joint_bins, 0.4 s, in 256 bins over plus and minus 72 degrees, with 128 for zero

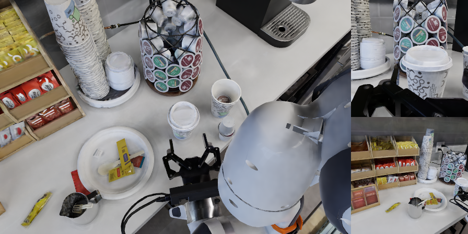R joints -6 33 32 -154 -130 72 -9, 493 28 119, 87 -49 4, -49 -87 -1, 88. Camera 294 238 805, 35 -29 -89, -65 -76 0

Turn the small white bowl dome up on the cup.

130 128 127 129 129 128 129 255
